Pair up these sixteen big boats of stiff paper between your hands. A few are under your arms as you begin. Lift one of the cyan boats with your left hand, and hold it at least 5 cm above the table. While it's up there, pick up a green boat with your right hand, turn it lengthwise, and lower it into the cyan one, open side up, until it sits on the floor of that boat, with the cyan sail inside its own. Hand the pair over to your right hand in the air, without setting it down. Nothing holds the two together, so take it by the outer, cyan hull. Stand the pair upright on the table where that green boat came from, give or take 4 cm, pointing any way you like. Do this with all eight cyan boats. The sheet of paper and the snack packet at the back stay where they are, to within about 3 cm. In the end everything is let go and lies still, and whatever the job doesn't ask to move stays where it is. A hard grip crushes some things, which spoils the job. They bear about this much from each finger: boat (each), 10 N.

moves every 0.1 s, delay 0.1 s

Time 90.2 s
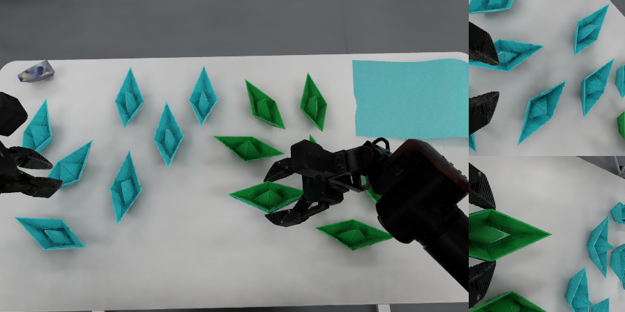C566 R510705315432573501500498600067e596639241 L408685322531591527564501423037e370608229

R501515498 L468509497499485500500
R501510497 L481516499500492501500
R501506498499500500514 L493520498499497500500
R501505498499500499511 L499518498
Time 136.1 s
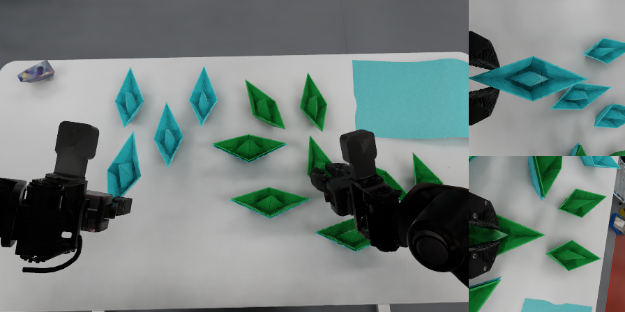C566 R542706334482574564596500527016e606634231 L442685310509591540598500478022e374613237

R500454503 L517499510500531500500
R496437506502497500500 L518498512500532501500
R492429503502495500500 L519498512500532501500
R480428501503489500500e502485518 L519497511501532500500
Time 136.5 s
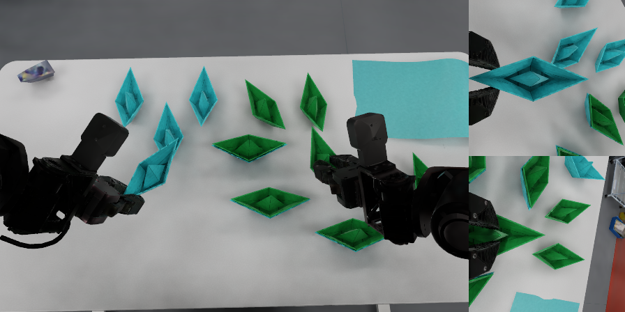C566 R540685332480576562595501530016e609629235 L451686314527592529573500432022e378613246

R470434496503482500500e497486524 L520498510501532500500
R456449491503476501500 L522500507500536501500e505480520
R449461489503472501500 L523500507500538501500e507479522
R444480484502470500500 L521501506500540502500e509482522
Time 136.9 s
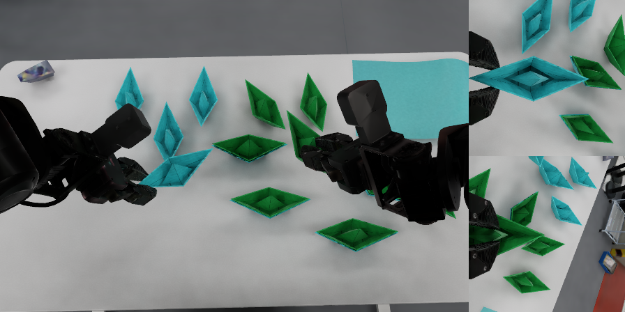C566 R524666327460575553580501560016e607624244 L459684317539591515537500407022e382609253

R444489484502469500500 L519503506500539503500
R443496480500469500500 L515504506500531502500
R444497480501469500500 L513504506500525501500
R451498482501473500500 L508503506500517501500
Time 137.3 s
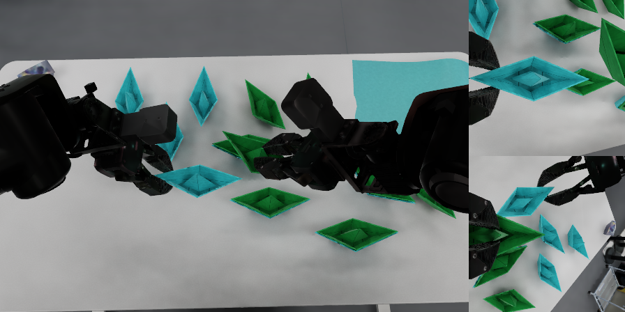C566 R501664320440574530545500589016e601620255 L467685319540592496488500401021e386605260

R459499485501477499500 L505502504500511501500
R471500491501484499500 L502502502500505500500
R480501495500491500500 L501502501
R485506500500496500500
